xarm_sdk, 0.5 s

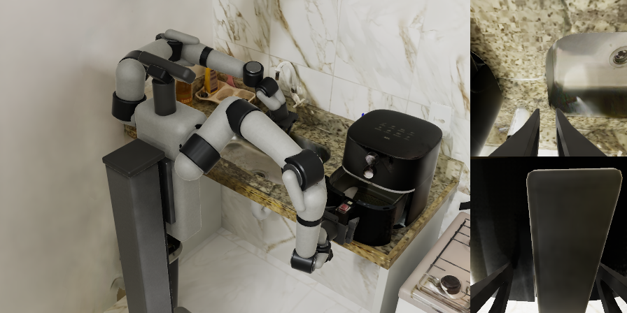R 283 -420 258, 100 0 -8, 0 100 0, 76. L 382 -122 364, 24 -9 -97, 5 100 -8, 14. Camera -898 -983 1337, 63 53 -56, 64 -77 0
right.set_servo_cartesian([283.4, -419.8, 257.7, 179.9, 85.6, -179.9])
right.set_gripper_position(718)
left.set_servo_cartesian([382.1, -121.8, 364.5, -175.1, 14.2, 178.3])
left.set_gripper_position(133)

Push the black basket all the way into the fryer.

right.set_servo_cartesian([312.8, -417.6, 269.7, 177.1, 85.8, -182.5])
right.set_gripper_position(726)
left.set_servo_cartesian([382.4, -121.8, 364.4, -175.1, 14.3, 178.4])
left.set_gripper_position(143)
